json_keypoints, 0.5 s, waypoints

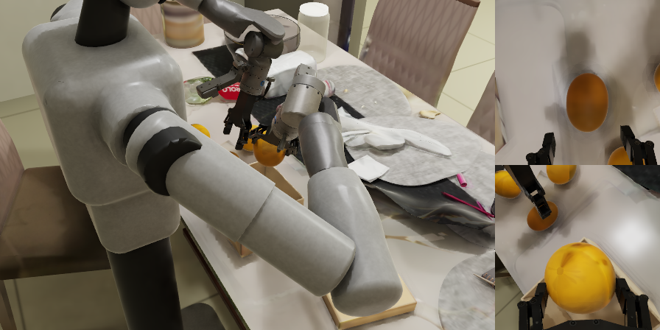R 315 13 203, 15 60 -79, 74 -60 -31, 71. L 321 209 98, -34 2 -94, 7 100 0, 70. Camera -147 -702 830, 38 68 -63, 87 -49 0
{"right": {"points": [297.0, -58.8, 297.8, 281.8, 40.0, 217.4, 348.6, -14.3, 189.1]}, "left": {"points": [362.3, 206.3, 210.9, 324.2, 253.6, 98.1, 318.3, 163.9, 98.3]}}

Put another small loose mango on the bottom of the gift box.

{"right": {"points": [270.8, -50.7, 299.8, 270.7, 35.7, 210.8, 311.0, -8.1, 190.4]}, "left": {"points": [362.4, 206.2, 210.7, 324.3, 253.3, 97.9, 318.3, 164.1, 98.1]}}
